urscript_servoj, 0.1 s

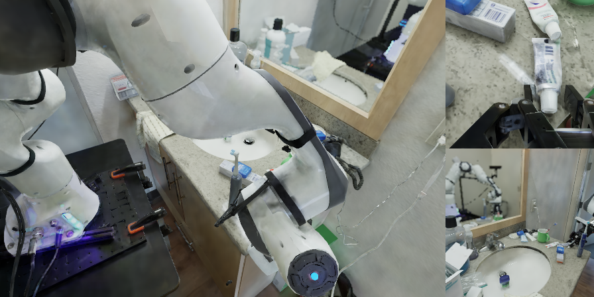R joints -49 34 4 -115 56 127 38, 485 -290 14, 42 55 -72, 79 -62 -1, 42. Camera 170 -516 606, 37 61 -70, 87 -50 2
servoj([-0.8554, 0.6003, 0.0650, -2.0114, 0.9687, 2.2161, 0.6701])
rq_move(134)

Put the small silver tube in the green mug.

servoj([-0.8604, 0.5927, 0.0678, -2.0164, 0.9681, 2.2148, 0.6712])
rq_move(133)
